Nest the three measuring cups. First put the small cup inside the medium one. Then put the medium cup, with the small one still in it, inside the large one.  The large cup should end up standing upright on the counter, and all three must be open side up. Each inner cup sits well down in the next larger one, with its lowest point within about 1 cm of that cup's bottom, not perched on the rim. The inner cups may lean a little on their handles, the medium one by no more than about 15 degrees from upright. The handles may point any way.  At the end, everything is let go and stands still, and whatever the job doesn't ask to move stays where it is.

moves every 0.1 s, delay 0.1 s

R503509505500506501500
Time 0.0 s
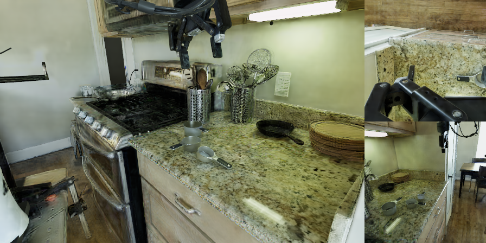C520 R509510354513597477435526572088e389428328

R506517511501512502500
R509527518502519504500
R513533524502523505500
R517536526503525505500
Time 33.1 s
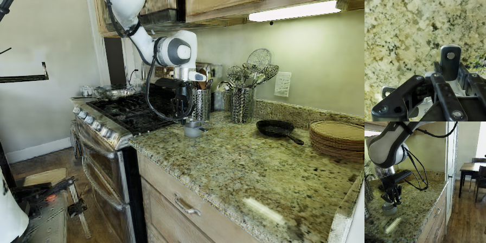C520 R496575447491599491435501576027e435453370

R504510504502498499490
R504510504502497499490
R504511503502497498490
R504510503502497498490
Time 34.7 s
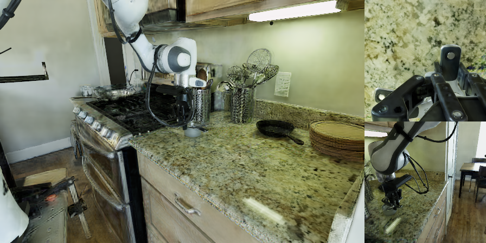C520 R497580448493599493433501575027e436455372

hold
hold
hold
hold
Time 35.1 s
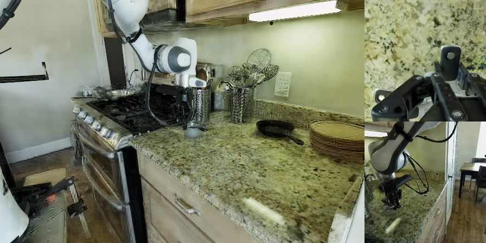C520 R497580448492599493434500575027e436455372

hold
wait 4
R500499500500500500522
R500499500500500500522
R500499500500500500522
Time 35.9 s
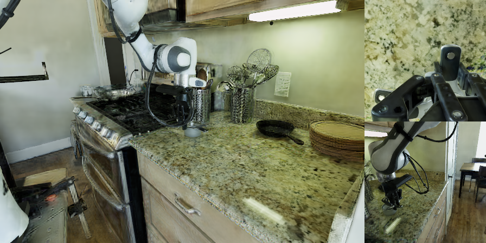C520 R497579448492599493434500575034e436454372

R500500500500500501515
R499501499499500501506
R499502499
R500502499
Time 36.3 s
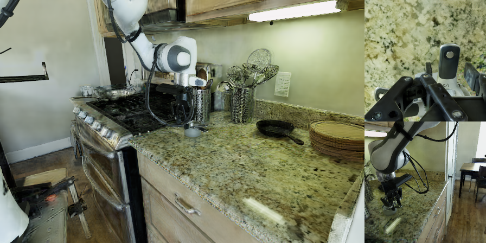C520 R497579448492599493434500575048e436454372

R500502499
hold
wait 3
R501492501
R502483502
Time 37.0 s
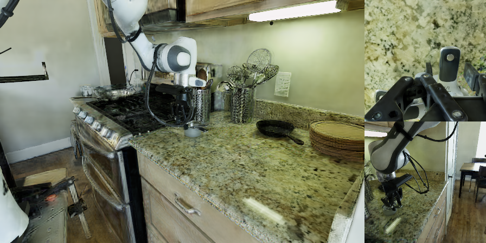C520 R496579447492599492434500575048e435454372

R504466504501500498540
R505451505503500497540
R509442509504500495538
R511437512506500494529
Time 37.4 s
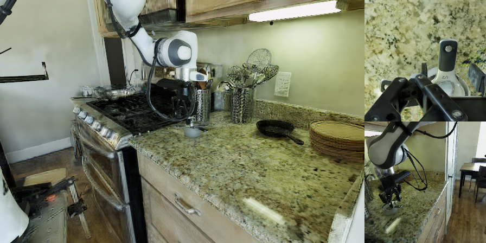C520 R499570449494600494434501575068e434452370

R512446513505500495521
R511457513505500496512
R507474509503499498500
R503487506
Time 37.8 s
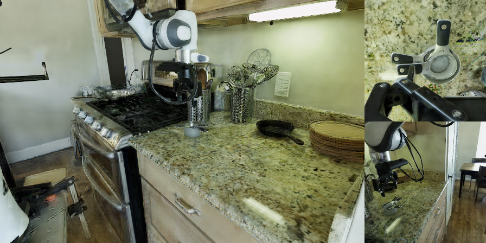C520 R503556453500600499434501575089e431448367

R500495504
R499498503
R499498502
R499498502
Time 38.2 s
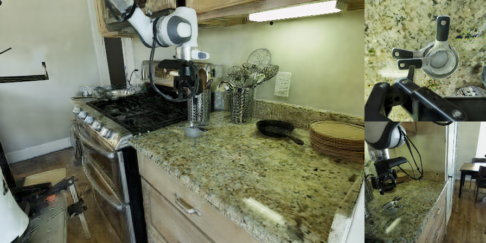C520 R503555453500600499434501575089e430448367

R499498502
hold
hold
hold
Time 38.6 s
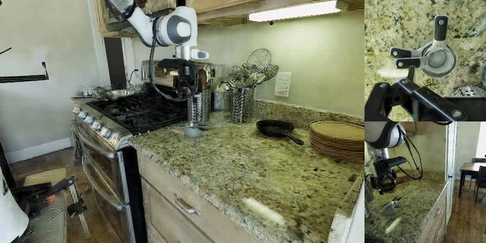C520 R503555454500600500433500575089e430448367

hold
hold
hold
hold
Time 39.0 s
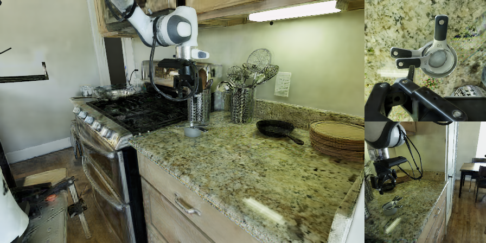C520 R503554454500600500433500575089e430447367

hold
hold
hold
hold
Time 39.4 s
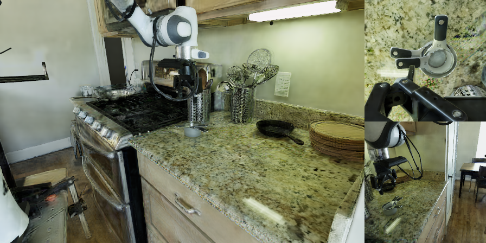C520 R503554454500600500433500575089e430447367

hold
hold
hold
hold
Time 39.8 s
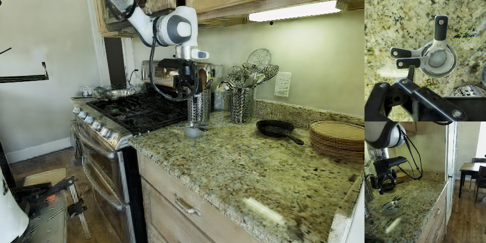C520 R503554454500600500433500575089e430447367

hold
hold
hold
hold
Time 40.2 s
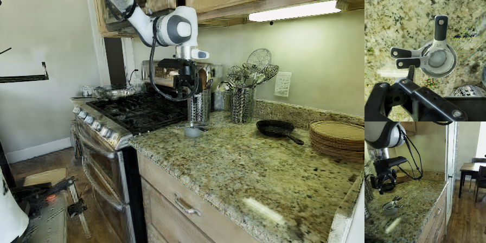C520 R503554454500600500433500575089e430447367

done
